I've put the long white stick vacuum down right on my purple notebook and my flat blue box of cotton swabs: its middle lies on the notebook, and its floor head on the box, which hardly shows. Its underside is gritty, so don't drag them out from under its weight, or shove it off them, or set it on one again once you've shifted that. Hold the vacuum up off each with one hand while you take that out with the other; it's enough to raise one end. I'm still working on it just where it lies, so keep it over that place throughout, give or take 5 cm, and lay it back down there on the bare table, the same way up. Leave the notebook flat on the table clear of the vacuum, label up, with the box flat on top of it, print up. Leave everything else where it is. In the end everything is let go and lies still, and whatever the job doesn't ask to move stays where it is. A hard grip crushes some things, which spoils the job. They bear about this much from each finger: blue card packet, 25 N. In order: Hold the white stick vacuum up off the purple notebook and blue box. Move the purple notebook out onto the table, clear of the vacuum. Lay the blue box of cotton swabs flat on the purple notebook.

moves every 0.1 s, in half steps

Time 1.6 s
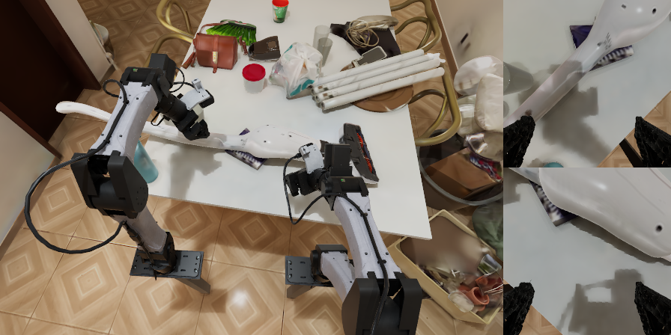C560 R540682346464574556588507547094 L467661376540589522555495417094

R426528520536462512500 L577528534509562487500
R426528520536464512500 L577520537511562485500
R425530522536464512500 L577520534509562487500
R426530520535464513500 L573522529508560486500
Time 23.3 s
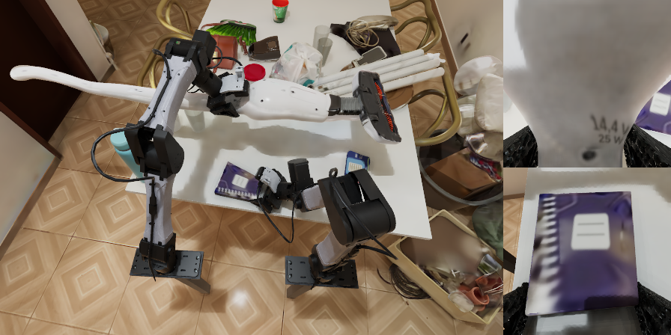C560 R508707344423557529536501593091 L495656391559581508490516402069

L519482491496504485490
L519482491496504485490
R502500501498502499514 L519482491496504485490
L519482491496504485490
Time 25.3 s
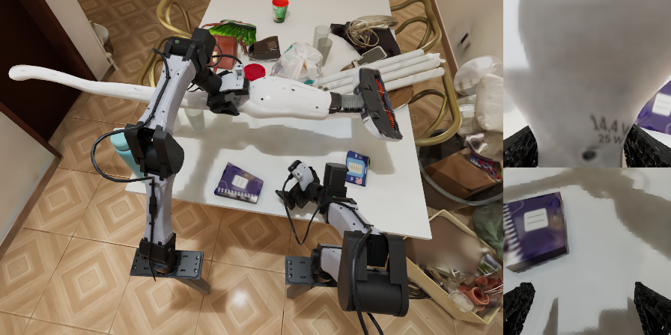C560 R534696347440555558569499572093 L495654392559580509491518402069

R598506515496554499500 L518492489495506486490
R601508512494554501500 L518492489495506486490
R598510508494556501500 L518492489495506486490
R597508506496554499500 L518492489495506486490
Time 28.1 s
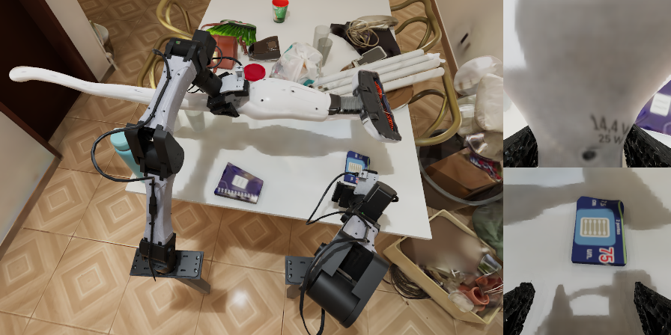C560 R589699344517560578597503477093 L495655391559581508491516402069

R526480512509508491500 L516484492498506486490
R520482510508506493500 L517484490498506486490
R512486507504504495500 L518488489495506486490
R508490506 L518492489495506486490
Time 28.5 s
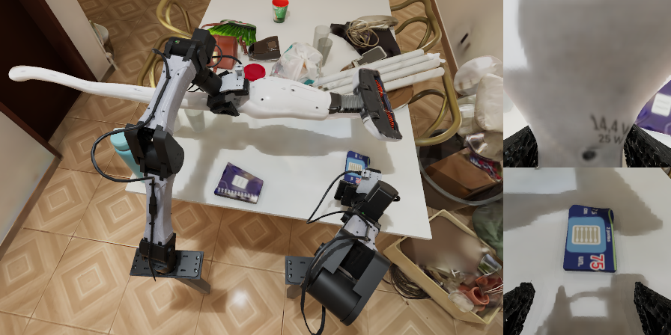C560 R591697345521558579596501474093 L495655392559580509491517402069

R505494504 L517490490495506486490
R502494504 L518492489495506486490
R500496503 L518492489495506486490
L518492489495506486490
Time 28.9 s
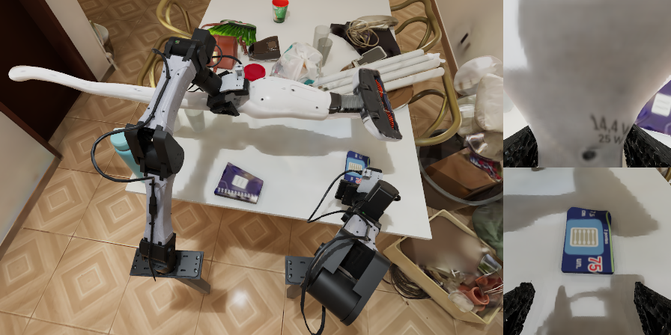C560 R592696346522557579596500473093 L495654392559580509491517402069

L515492489495506486490
L515490489495506486490
L518490489495506486490
L518490489495506486490
R508512523 L518490489495506486490
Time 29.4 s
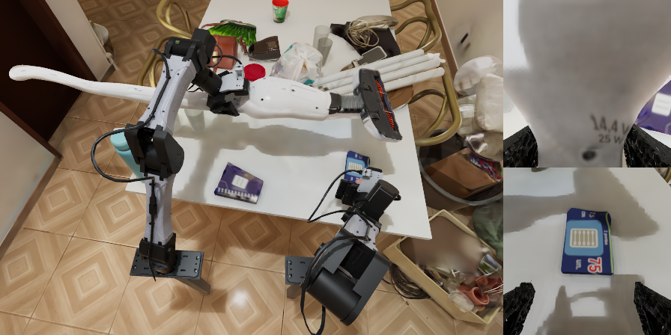C560 R592696346522557579596500473093 L495654392559580509491517402069

R517524547500502500500 L518490489495504486490
R524526565 L518490489495504486490
R523520567505506496500 L517490490495504486490
R522492551513506492500 L515490489493504485490
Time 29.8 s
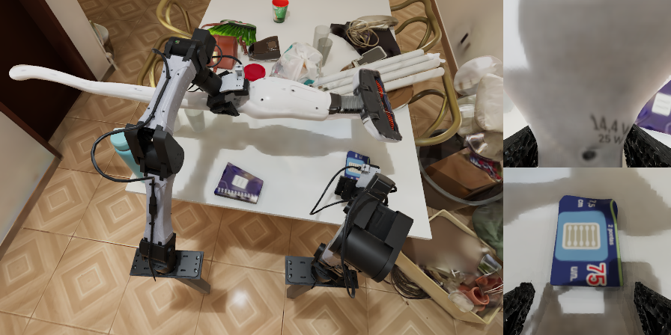C560 R595704353521562576596502472093 L495655392559580509491517402069

R521484545514504491500 L517490490495504486490
R516494536510502493500 L518490489495504486490
R506502526505500496500 L518488489495504486490
R502504524 L517486490496504485490
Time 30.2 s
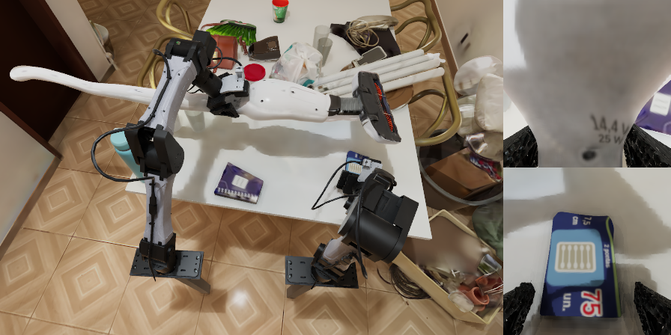C560 R597704358523559577596501471093 L495656391558581507491516402069

R503504522 L518480493499504484490
R502508524 L519480491499504484490
R498506516 L519478491499504484490
R497504515 L519478491499504484490
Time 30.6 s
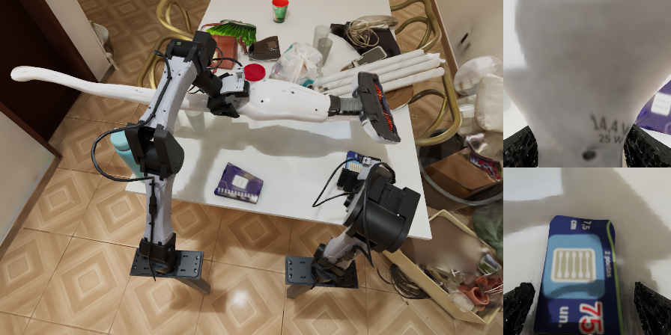C560 R598706360523558578596501471093 L495656391558581507491516402069

R499504514 L518476489499504484490
R500510517 L518476489498504486490
R500512517 L518476489496504485490
R498506513 L517476487496504485490
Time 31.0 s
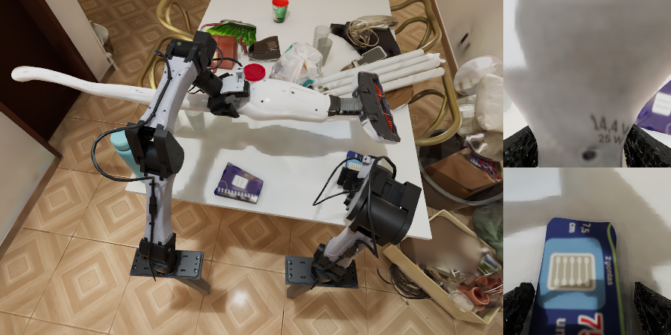C560 R599707362523558578596501471093 L495657392558581508491516402069

R496502509 L517476487496504485490
R494500505 L517476487496504485490
R493502502 L517476487496504485490
R493504502 L517476487496504485490
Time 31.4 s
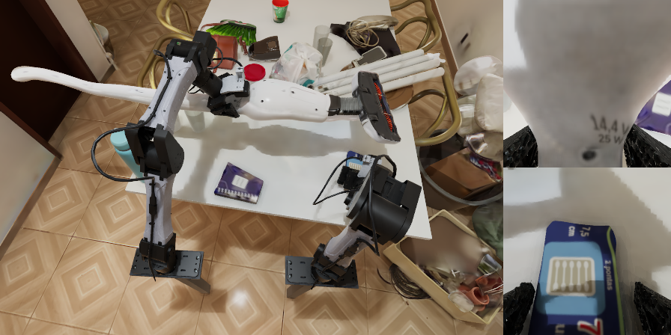C560 R599707363524557578596501471093 L495656392559581508491516402069

R493504502 L518478489496504485490
R494504501 L517480487496506485490
R496504499 L517484487495506486490
R497502498 L518486489495506486490
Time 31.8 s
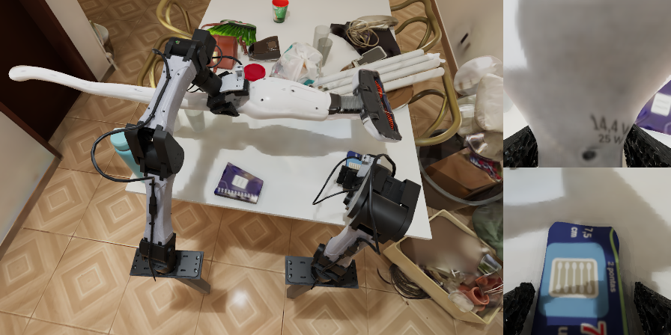C560 R599707364524557579596500471093 L495655391559581508491517402069

R497504498 L520490490496506485490
R497504498 L519494491495506486490
R498504496 L519496491495506486490
R498504496 L519496491495506486490
R498504496 L520496493495506486490
R498504496 L519496491495506486490
R498504496 L519496491495506486490
R498504496 L519496491495506486490
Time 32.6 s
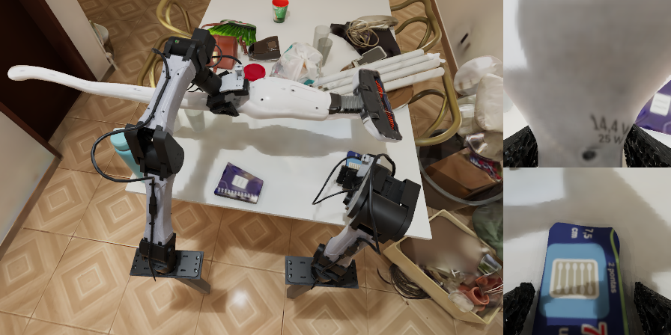C560 R599707364524557579596500471093 L495655391559581508491516402069

R498504496 L520494493496506485490
R498504496 L519490494498506486490
R498504496 L519486494499506484490
R498504496 L521482495499506484490
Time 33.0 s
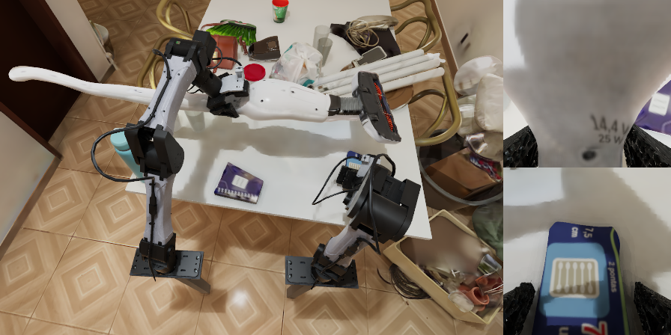C560 R599707364524557579596500471093 L495656391558581507491515402069

L519482494499506484490
L519482494499506484490
L519482494499504484490
L520482493499504484490
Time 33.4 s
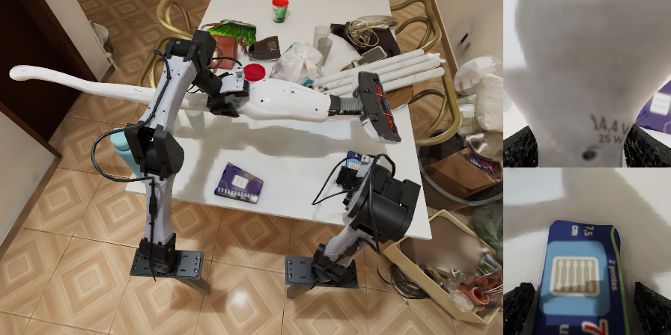C560 R599707363523557578596500471093 L495656391558581508491516402069

L520482493496504485490
L518484489496504485490
L518484489495504486490
L518484489495504486490
R500500500500500500495 L518484489495504486490
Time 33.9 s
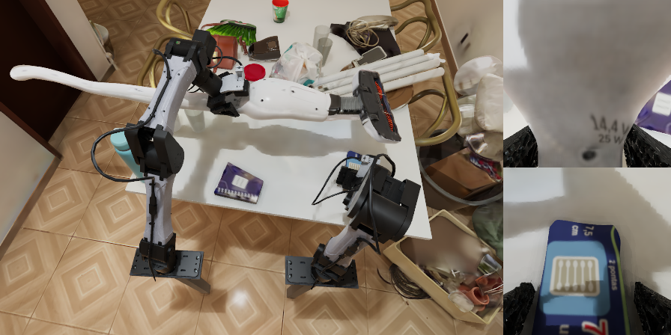C560 R599707363523557578596500471093 L495655392559581508491517402069

R500502500500500500495 L518484489495504486490
R502502501500500500495 L518484489495504486490
R502504501500500500495 L518484489495504486490
R500502503501500498495 L517484487495504486490
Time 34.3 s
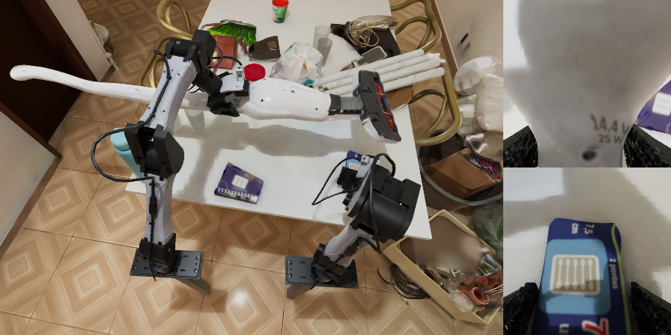C560 R598708363523558578596501471085 L495655392559581508491517402069

R502500504501502498495 L517484487495504486490
R502496504501500498495 L517486487495504486490
R501496506501500498495 L517486487495504486490
R501496506501500498495 L515486489495504486490
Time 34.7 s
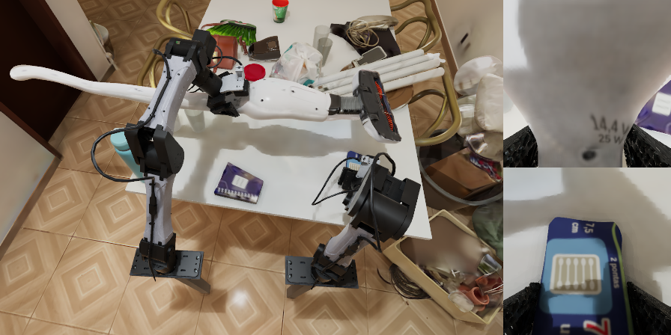C560 R599708363523558578596500471078 L495655392559581508491517402069

R501496506501500498495 L517486490495504486490
R492484487503500500495 L517486490495504486490
R483470465503500500495 L517486490496504485490
R464462454503496500495 L517490490495504486490
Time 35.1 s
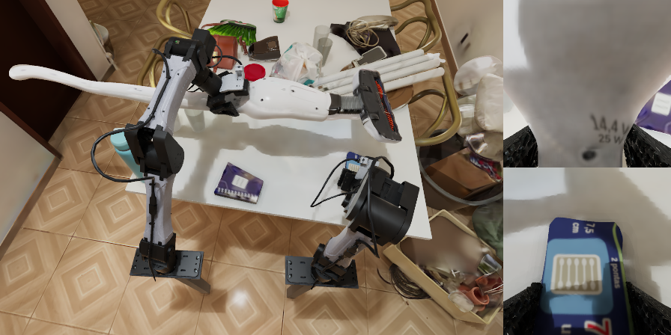C560 R597706361524557579596500471076 L495655391559581509491517402069

R453458453500490500508 L519490491495504486490
R432478465496476502500 L519490491495504486490
R408500470491464506500 L517490490495504486490
R416516476488464506500 L517490490495504486490
